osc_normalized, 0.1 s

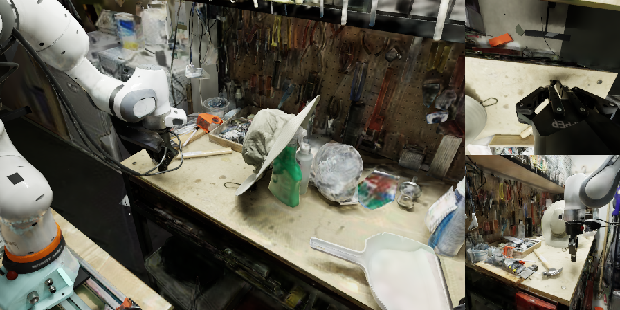R 406 -5 47, -3 0 -100, -10 99 0, 14. Camera -127 -695 693, 65 49 -58, 60 -80 0

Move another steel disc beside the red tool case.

[-0.004, 0.085, -0.019, 0.000, 0.000, 0.000, 1.00]
